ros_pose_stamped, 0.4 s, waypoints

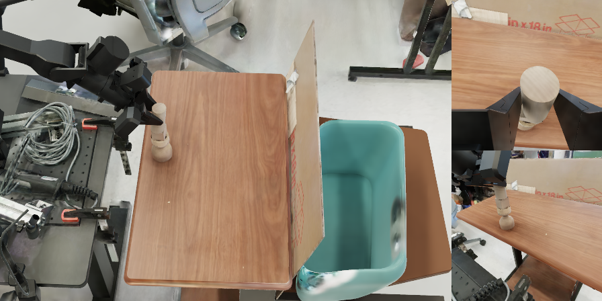R 395 44 140, 76 0 -65, 11 -99 13, 28. Camera 610 -819 1195, -5 59 -80, 100 8 0
pose: {position: {x: 0.3947, y: 0.0438, z: 0.1402}, orientation: {x: 0.904, y: 0.076, z: 0.418, w: 0.037}}
gripper: {position: 0.0275}

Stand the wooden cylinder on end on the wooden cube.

pose: {position: {x: 0.3946, y: 0.0437, z: 0.1396}, orientation: {x: 0.904, y: 0.076, z: 0.418, w: 0.037}}
gripper: {position: 0.0512}
